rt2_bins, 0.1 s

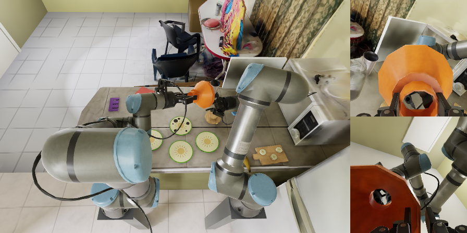R 401 -134 230, -44 83 33, -84 -25 -48, 22. L 419 -48 290, 44 -83 -34, -69 -56 46, 48. Camera -191 47 997, 57 -2 -82, -1 -100 1

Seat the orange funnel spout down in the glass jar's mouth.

0 128 128 128 128 128 128 197 128 128 128 128 128 128 231
